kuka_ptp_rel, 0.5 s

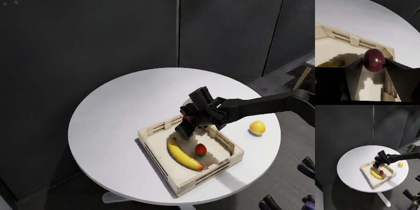R joints 11 161 127 -8 16 -7, 673 87 70, 74 -13 -65, 7 -96 28, 46. Camera 215 545 600, 68 -46 -57, -58 -81 -4

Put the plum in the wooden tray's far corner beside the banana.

PTP_REL {A1 -1.14, A2 5.02, A3 3.81, A4 1.40, A5 -0.83, A6 -0.78}
GRIP(33.9)
